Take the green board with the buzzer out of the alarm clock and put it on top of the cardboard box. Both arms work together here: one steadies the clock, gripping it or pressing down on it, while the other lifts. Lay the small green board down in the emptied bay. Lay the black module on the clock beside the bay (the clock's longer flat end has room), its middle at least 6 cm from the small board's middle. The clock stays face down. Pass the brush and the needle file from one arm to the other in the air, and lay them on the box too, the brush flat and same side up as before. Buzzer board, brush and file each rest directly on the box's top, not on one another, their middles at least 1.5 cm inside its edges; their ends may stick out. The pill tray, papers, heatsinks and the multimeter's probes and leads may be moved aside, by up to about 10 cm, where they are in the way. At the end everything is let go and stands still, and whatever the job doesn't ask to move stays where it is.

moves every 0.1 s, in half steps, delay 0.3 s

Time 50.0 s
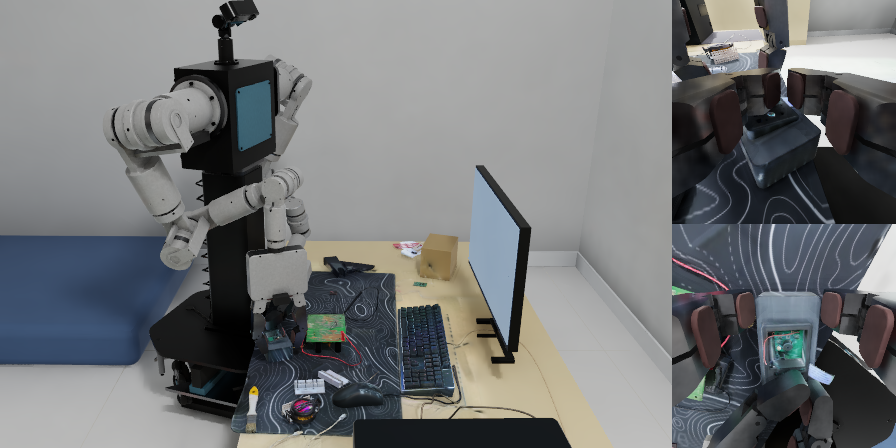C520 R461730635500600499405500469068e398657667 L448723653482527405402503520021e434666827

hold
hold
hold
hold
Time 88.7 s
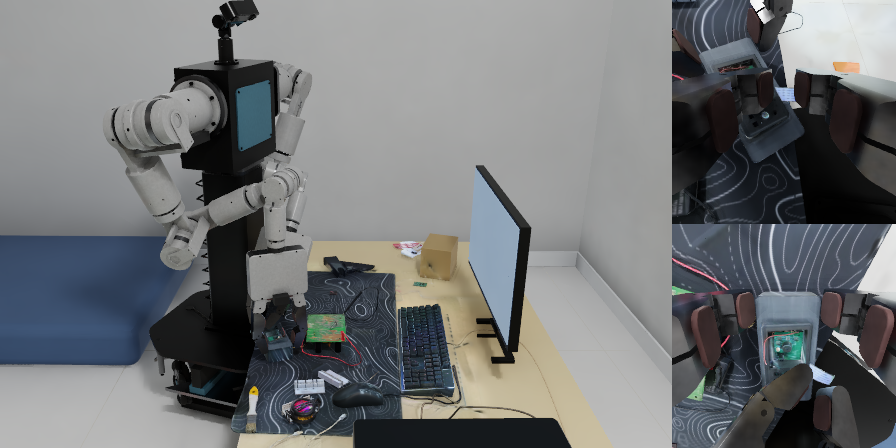C520 R462730635500600499405500469068e398657667 L447724652476577441403485520032e450665791

hold
L500492500
L500484500
L504486492503500501500
L509490484503498501500
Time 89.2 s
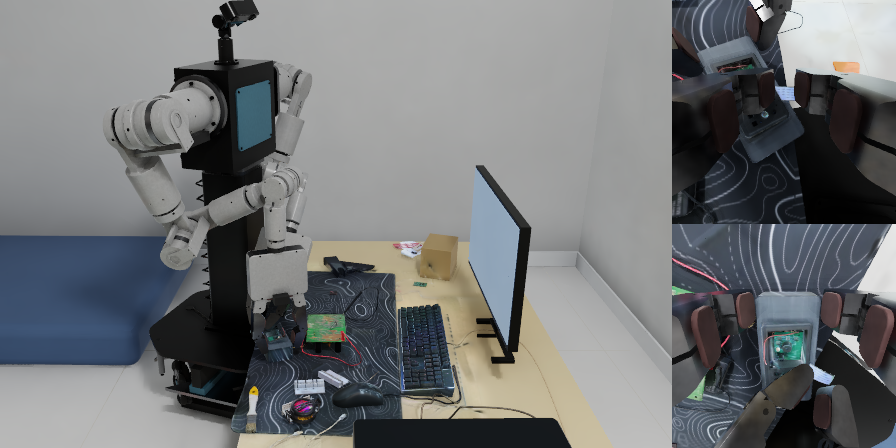C520 R462730635500600499405500469068e398657667 L447724652476577441403485520032e449664790

L512494475502496499500
L514500474
L515500471502498499500
L516500473504496499500
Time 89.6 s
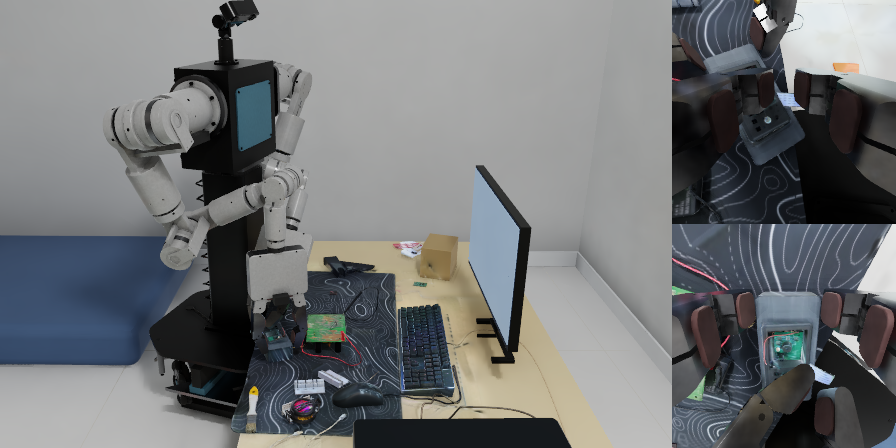C520 R462730635500600499405500469068e398657667 L448722650477578442403485519032e450663787

L513502476e535492479
L512504481
L509506490
L503508497
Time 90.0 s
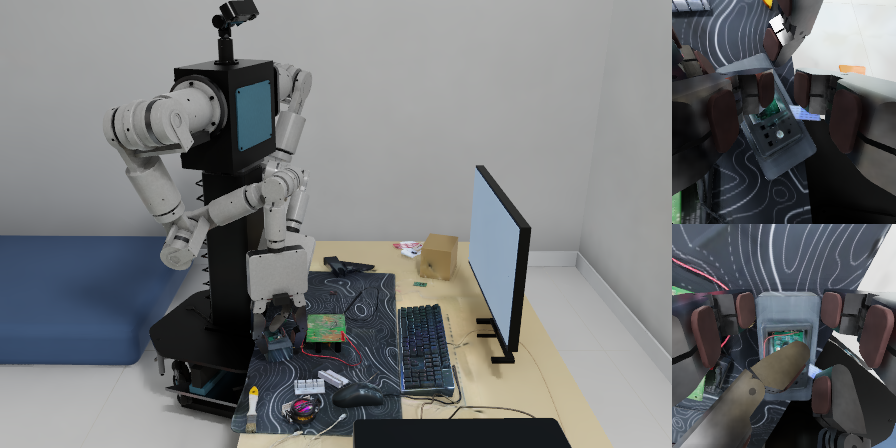C520 R462730635500600499405500469068e398657667 L451722645478580443402485516032e452661782

L500508500
L500508500e513500500
L500508500e513500500
L503508501
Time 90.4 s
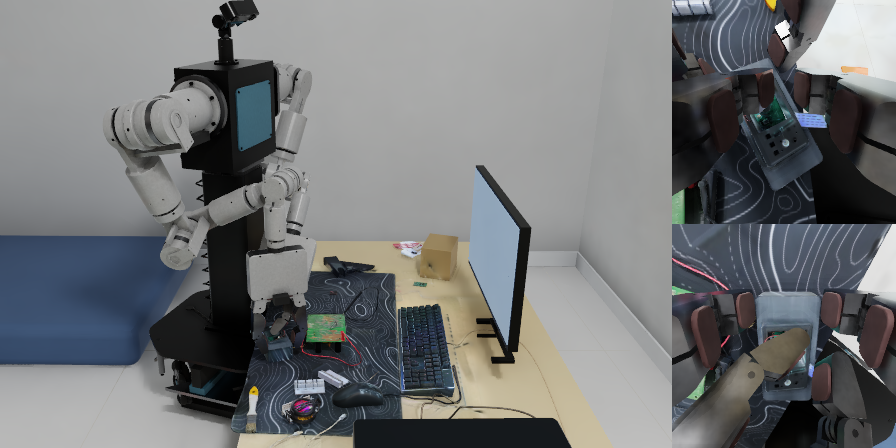C520 R462730635500600499405500469068e398657667 L452723643479580443402485516032e455661781

L500508500
L500508500
L500504500
hold
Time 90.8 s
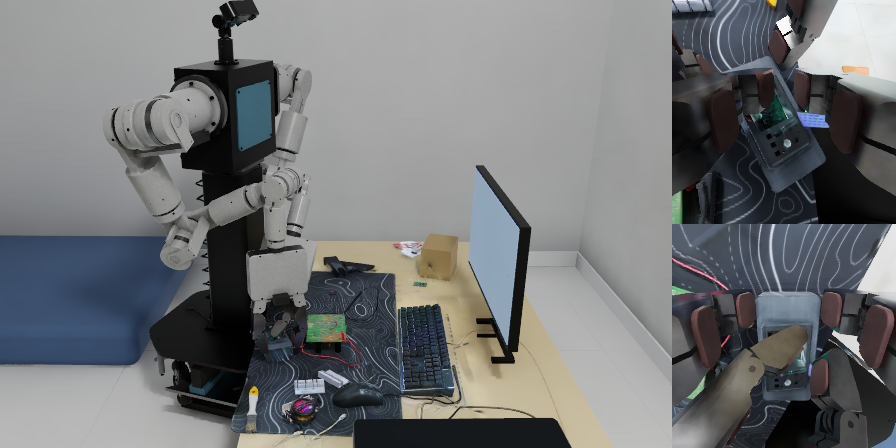C520 R462730635500600499405500469068e398657667 L452725643479580443402485516032e457661781

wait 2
L501500502
L499500504
L498500505
L498500505
L498500505
L498500505
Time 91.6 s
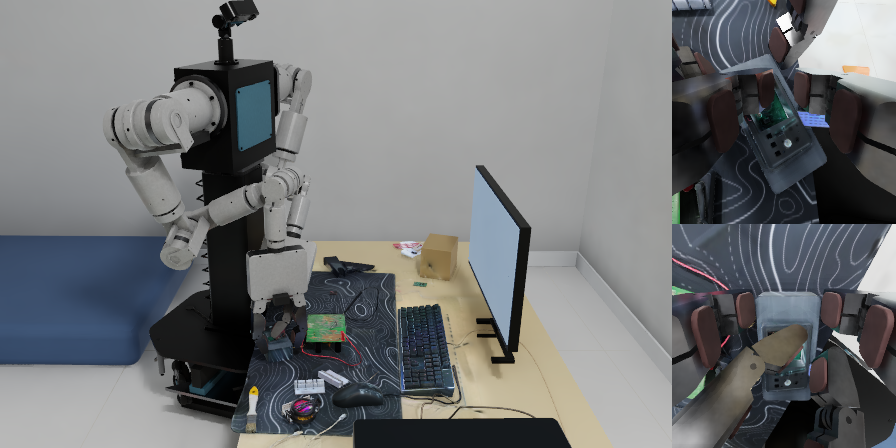C520 R462730635500600499405500469068e398657667 L452725643479580443402485516032e457661782

hold
hold
hold
hold
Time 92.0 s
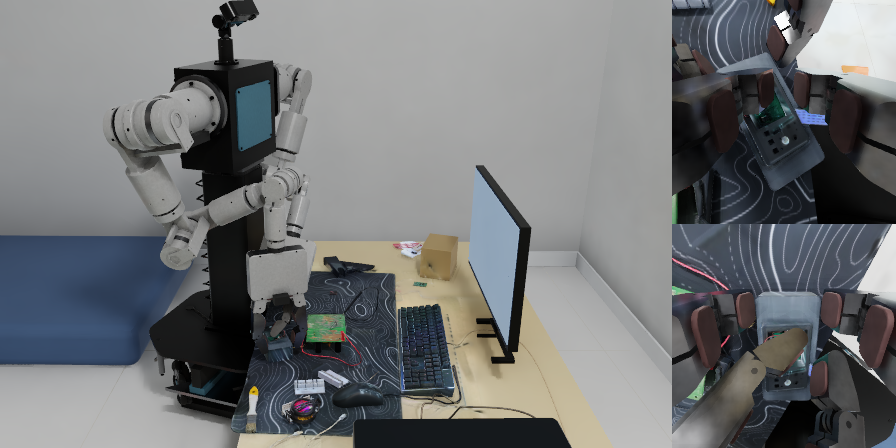C520 R462730635500600499405500469068e398657667 L452725644479579443402485516032e456662783

hold
L500498500
L500496500
hold
L501496502
L501496502
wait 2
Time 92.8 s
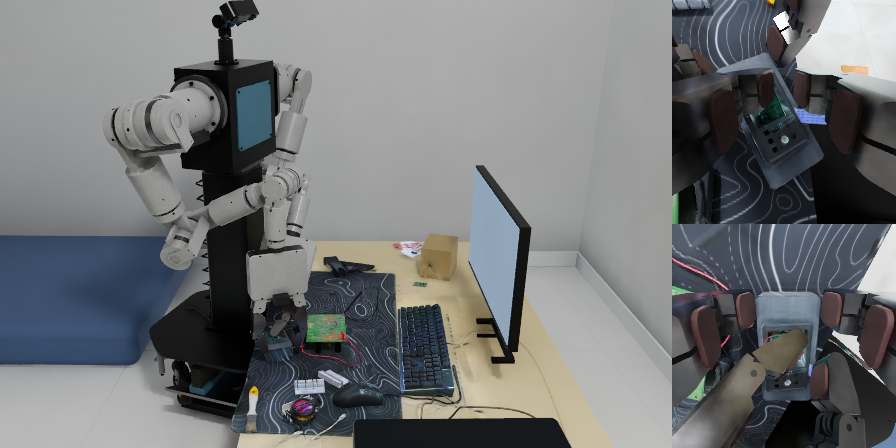C520 R462730635500600499405500469068e398657667 L452725644479579443402485516032e456662783

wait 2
L499500503
L499498503498500501500
L499496503494502502500
L499496504492502501500
L500498506494502500500
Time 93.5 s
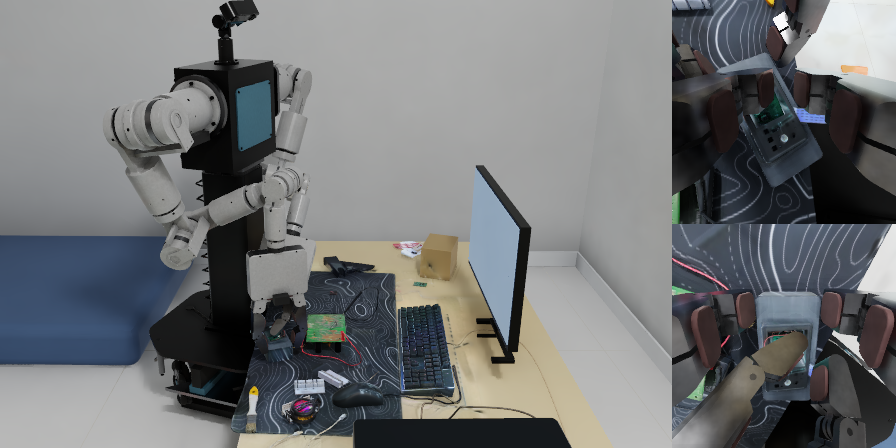C520 R462730635500600499405500469068e398657667 L452724645479579443402485516032e456662783

L498498507494502500500
L499498504492502501500e485508524
L498498507492502501500e483508523
L498498507494502500500
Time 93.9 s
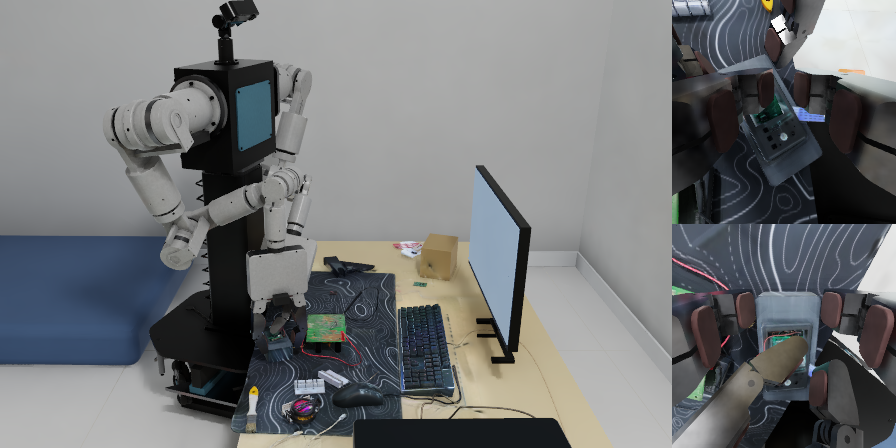C520 R462730635500600499405500469068e398657667 L451723645477576439403485518032e456664788

L498498507494502500500
hold
hold
hold
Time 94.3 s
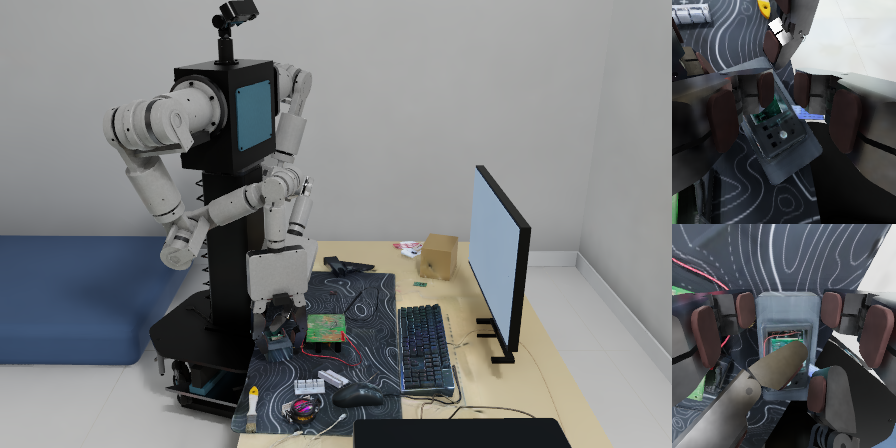C520 R462730635500600499405500469068e398657667 L451723646476573436403486520032e454665792

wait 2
L501498504
L499496504
L499496503
L499496503497500499500
